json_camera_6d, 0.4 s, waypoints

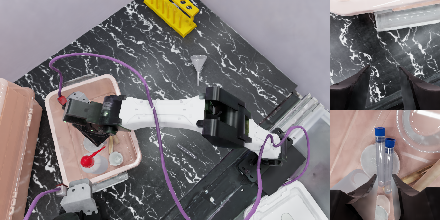R -216 88 727, -51 23 83, 54 -66 52, 21. L -177 269 588, -12 -27 95, 98 -19 7, 45. Camera 776, 1 -30 -95
{"right": {"position": [-0.216, 0.088, 0.727], "rotation": [-0.669, -0.714, -0.207, 0.545, -0.660, 0.517], "gripper": 0.021}, "left": {"position": [-0.177, 0.269, 0.588], "rotation": [-0.166, -0.943, -0.290, 0.979, -0.194, 0.068], "gripper": 0.045}}

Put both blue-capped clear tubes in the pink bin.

{"right": {"position": [-0.216, 0.088, 0.727], "rotation": [-0.668, -0.715, -0.207, 0.546, -0.660, 0.516], "gripper": 0.036}, "left": {"position": [-0.177, 0.269, 0.588], "rotation": [-0.166, -0.942, -0.290, 0.979, -0.194, 0.068], "gripper": 0.046}}
